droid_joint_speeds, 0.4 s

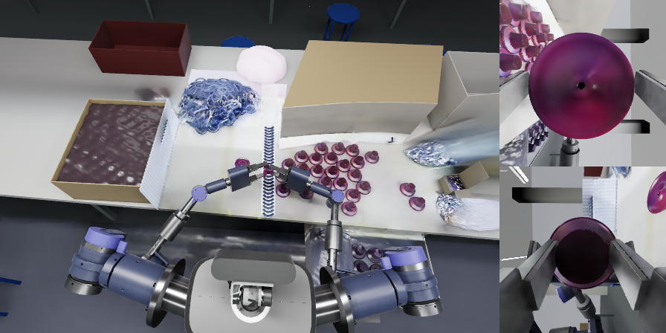R joints 107 -99 -66 -82 76 75 4, 516 -69 206, 37 93 0, 1 -1 -100, 43. L joints 72 97 -72 -89 -63 34 -32, 515 -33 208, 42 -91 0, 0 0 100, 89. Camera -103 4 1314, 50 2 -87, 6 -100 1

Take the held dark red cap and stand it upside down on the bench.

[0.00, 0.00, 0.00, 0.00, 0.00, 0.00, 0.00, 1.00, 0.00, 0.01, 0.02, 0.00, 0.02, -0.02, -0.02, 0.07]
